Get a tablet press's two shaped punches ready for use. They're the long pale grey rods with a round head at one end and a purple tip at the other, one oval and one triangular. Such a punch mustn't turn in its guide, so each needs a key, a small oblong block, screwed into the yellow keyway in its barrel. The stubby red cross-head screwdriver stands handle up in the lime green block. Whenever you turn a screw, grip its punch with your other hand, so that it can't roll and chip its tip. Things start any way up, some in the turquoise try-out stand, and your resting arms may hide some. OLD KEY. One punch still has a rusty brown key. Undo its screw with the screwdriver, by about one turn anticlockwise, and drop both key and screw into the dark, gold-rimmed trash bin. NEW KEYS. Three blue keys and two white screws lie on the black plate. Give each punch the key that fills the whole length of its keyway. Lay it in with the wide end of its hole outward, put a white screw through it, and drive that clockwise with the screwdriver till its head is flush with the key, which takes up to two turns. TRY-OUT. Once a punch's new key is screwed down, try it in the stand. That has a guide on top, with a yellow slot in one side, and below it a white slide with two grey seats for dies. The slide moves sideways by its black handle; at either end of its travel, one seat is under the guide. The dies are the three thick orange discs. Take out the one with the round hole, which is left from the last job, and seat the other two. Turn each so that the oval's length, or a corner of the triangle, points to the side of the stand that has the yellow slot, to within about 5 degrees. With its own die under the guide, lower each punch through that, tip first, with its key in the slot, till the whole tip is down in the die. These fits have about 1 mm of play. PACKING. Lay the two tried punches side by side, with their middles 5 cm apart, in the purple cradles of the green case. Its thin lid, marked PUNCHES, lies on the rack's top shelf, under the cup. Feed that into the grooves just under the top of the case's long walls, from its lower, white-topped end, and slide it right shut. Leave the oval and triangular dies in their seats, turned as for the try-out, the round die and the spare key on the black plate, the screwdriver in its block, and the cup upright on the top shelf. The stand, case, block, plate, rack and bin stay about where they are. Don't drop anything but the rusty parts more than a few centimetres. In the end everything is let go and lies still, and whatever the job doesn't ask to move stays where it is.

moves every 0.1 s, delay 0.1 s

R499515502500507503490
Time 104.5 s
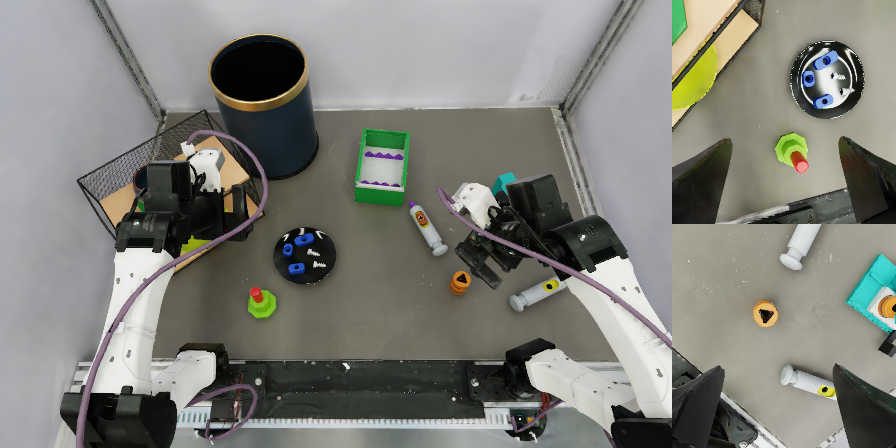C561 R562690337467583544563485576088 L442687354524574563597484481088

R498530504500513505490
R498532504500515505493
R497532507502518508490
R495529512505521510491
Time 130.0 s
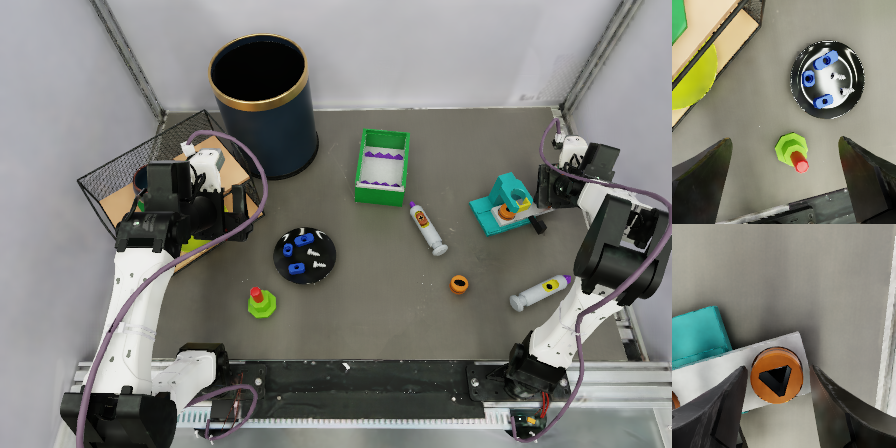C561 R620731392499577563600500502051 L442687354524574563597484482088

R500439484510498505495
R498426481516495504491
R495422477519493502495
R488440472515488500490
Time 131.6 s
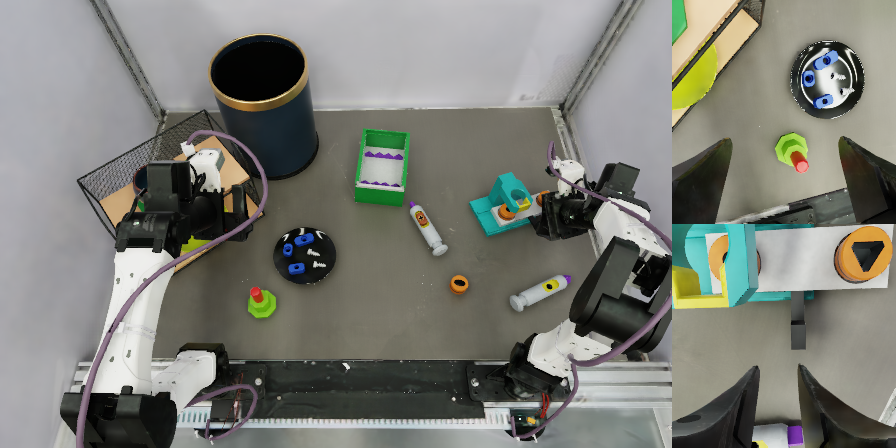C561 R610724368479582553596507527032 L442687354524574563597484482088

R511496527514497495500
R511496527514498496500
R510494526514498496500
R510491526514498496500
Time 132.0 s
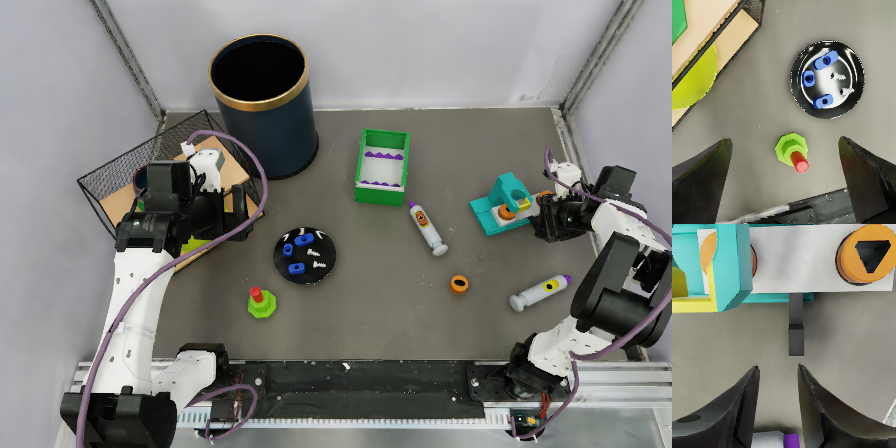C561 R610727368479582553596506528032 L442687354524574563597484482088

R509488526514498496500
R509487526514499496500
R509487525513499496500
R509488525513499497500
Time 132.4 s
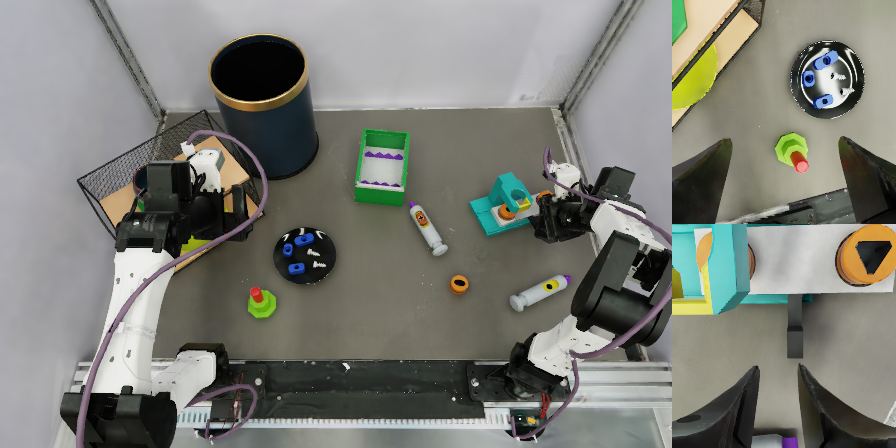C561 R610727369480582554596505528032 L442687354524574563597484482088

R508488523513499497500
R508489521511499497500
R507491517509499497500
R506493513507500498500
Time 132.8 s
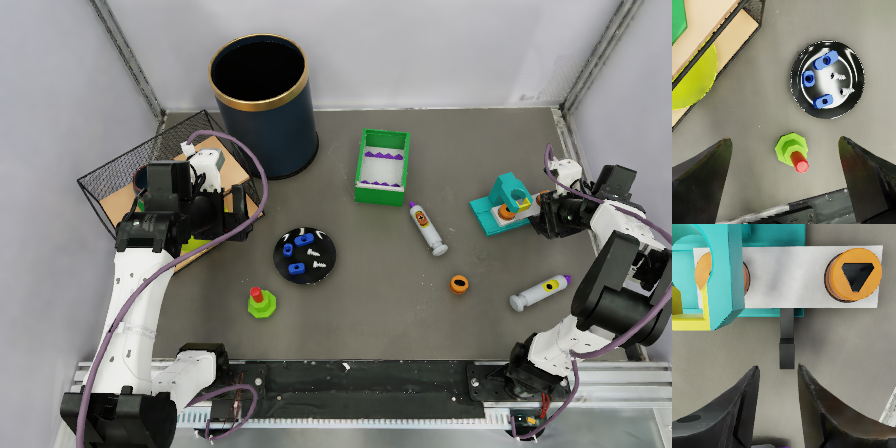C561 R611725372480578559595502530032 L442687354524574563597484482088

R506494509505500498500
R504496506503500498500
R503498502
R502499500
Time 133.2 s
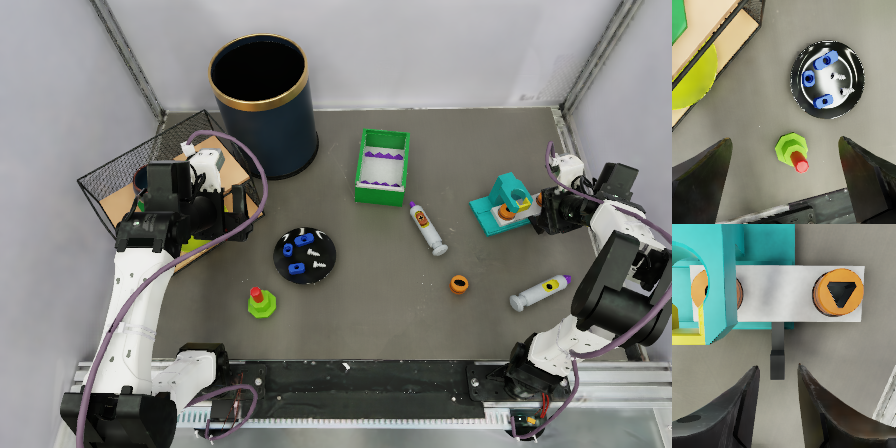C561 R612724375481576563595499530032 L442687354524574563597484482088

R502500499
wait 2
R501506499
R500510498
R500514498
R499514497
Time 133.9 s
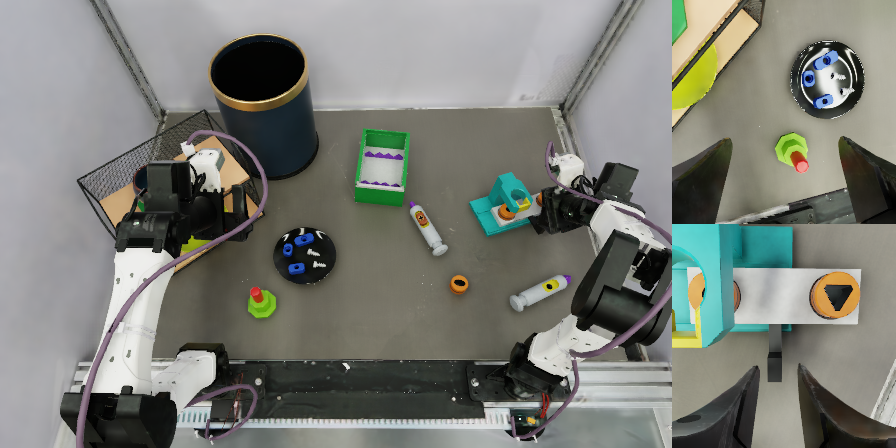C561 R612725375481575563595499531032 L442687354524574563597484482088

R500513497
R500511498
R500512498
R500513498
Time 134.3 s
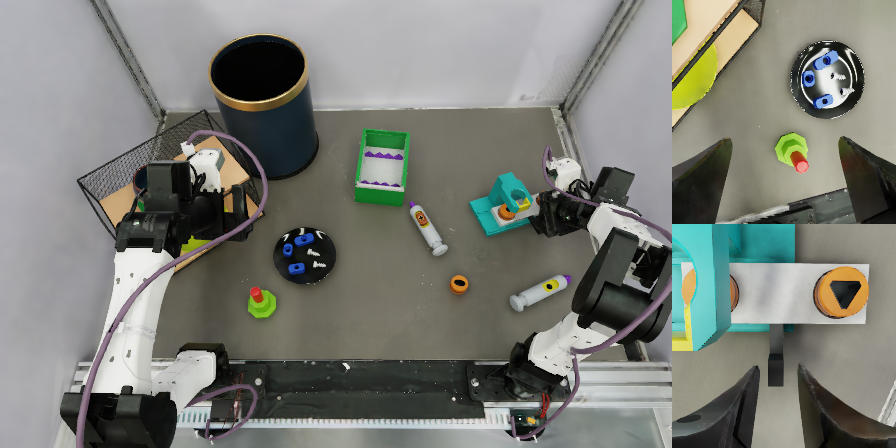C561 R612728375481575563595499531032 L442687354524574563597484482088

R500513497
R500510498
R500507498
R500505498
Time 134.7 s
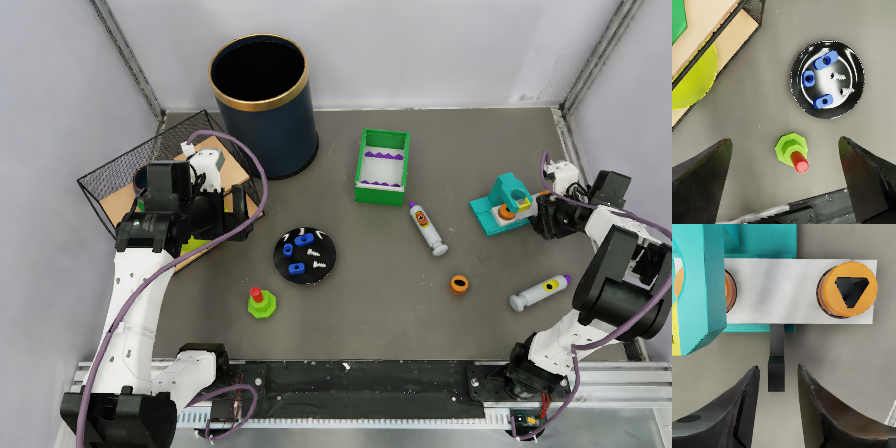C561 R612730375481575563595499531032 L442687354524574563597484482088

R500504497
R500505497
R499504497
R500503498
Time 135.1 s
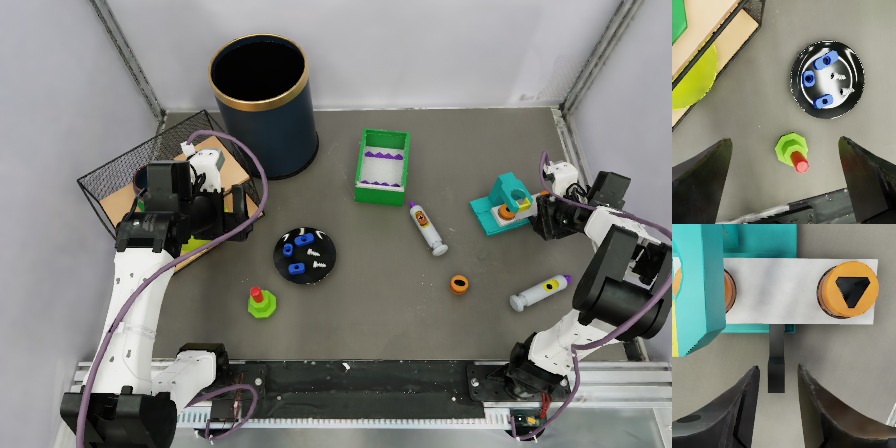C561 R612731374481576563595499531032 L442687354524574563597484482088

hold
hold
R501500500500501500468
R501500500500501500468
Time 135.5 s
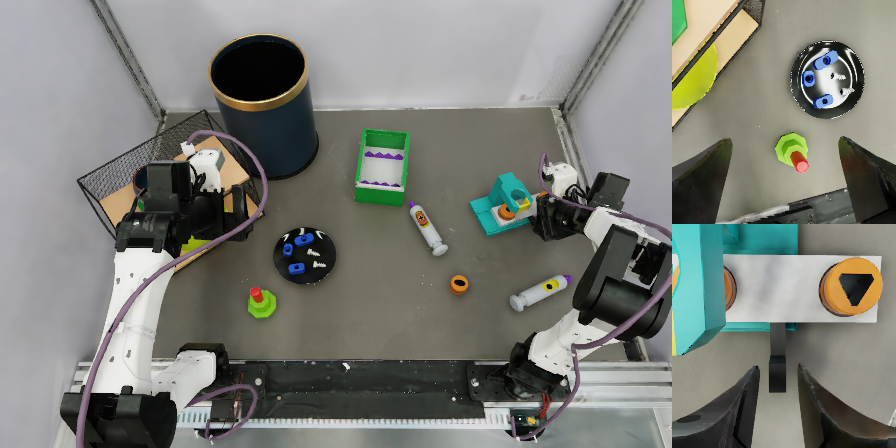C561 R612731374481576562595499530021 L442687354524574563597484482088

R500500500500501500479
R500500500500501500488
R500500500500501500488
R501500500500501500488
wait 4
R490500496
R480501493
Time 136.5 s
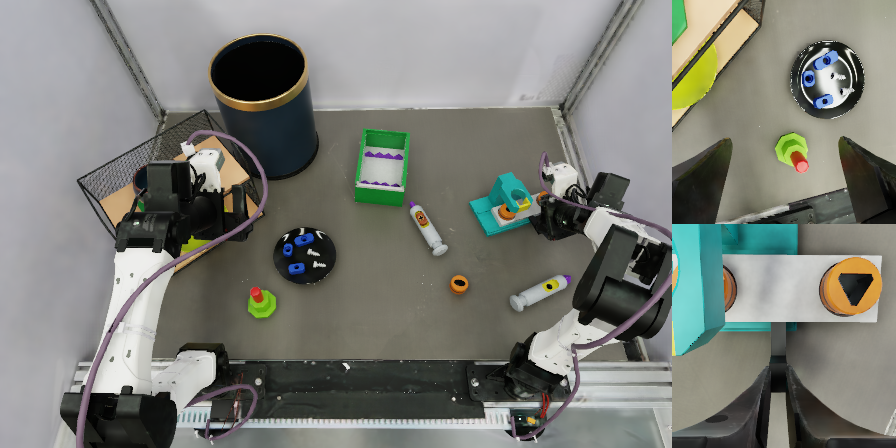C561 R612731374481576563595499530012 L442687354524574563597484482088

R470501490
R463501488
R462501488
R463501488
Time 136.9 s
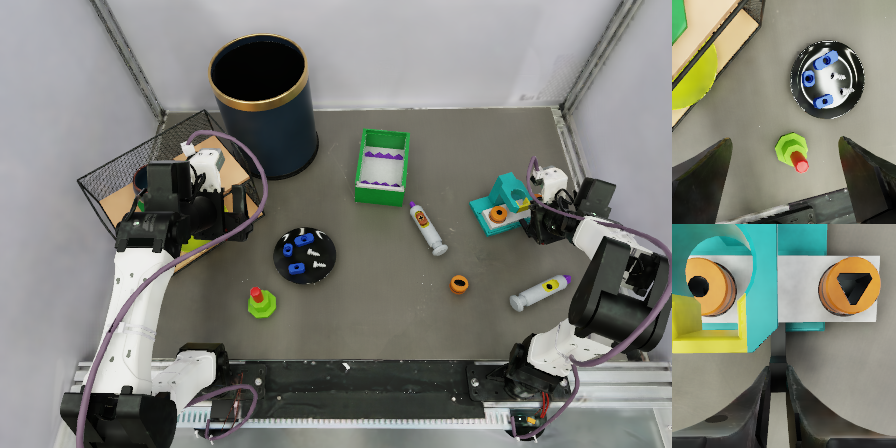C561 R603731371482575564596499529013 L442687354524574563597484482088

R473501492
R476501493
R479501494
R477500493
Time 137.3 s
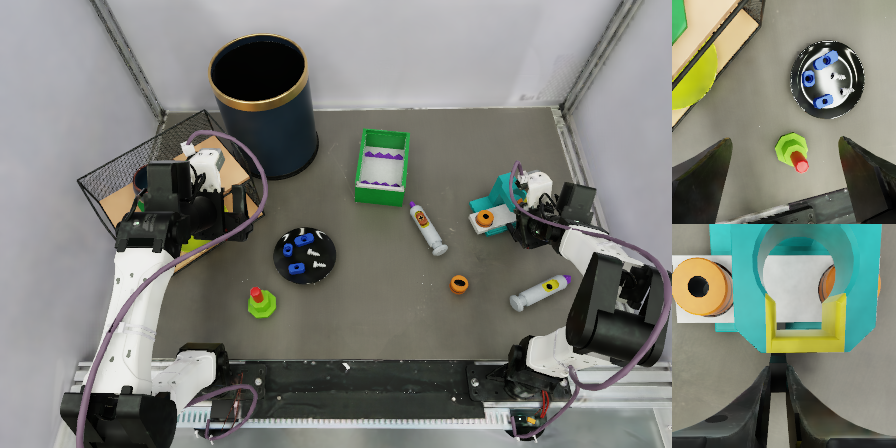C561 R596731369482575564596499528013 L442687354524574563597484482088

R480500494
R483500495
R485501496
R485500496
